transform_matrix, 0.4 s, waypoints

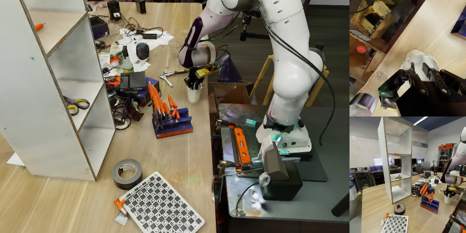R 346 -389 89, 0 0 -100, 77 64 0, 24. Camera 356 726 943, 7 -71 -70, -100 -9 0
matrix: -0.643 0.766 0.003 0.346 0.766 0.643 -0.001 -0.389 -0.003 0.002 -1.000 0.089; gripper: 0.024

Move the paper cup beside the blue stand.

matrix: -0.640 0.769 -0.004 0.345 0.769 0.640 0.001 -0.388 0.004 -0.003 -1.000 0.089; gripper: 0.027
